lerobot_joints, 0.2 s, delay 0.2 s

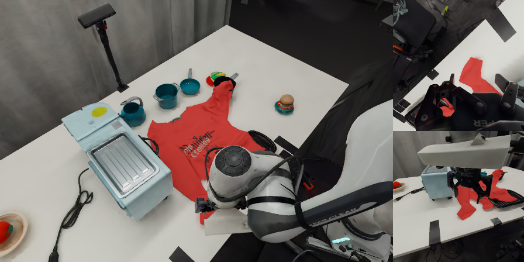R joints -9 -4 42 -143 3 140 82, 388 250 154, -1 -1 -100, 78 62 -1, 88. Camera 334 481 893, 32 -50 -81, -83 -56 2
{"j1.pos": -9.3, "j2.pos": -4.3, "j3.pos": 42.4, "j4.pos": -143.1, "j5.pos": 2.8, "j6.pos": 140.1, "j7.pos": 82.4, "grip.pos": 100}

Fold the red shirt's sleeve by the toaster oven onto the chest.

{"j1.pos": -9.0, "j2.pos": 9.6, "j3.pos": 40.8, "j4.pos": -139.3, "j5.pos": -12.3, "j6.pos": 146.6, "j7.pos": 103.6, "grip.pos": 100}
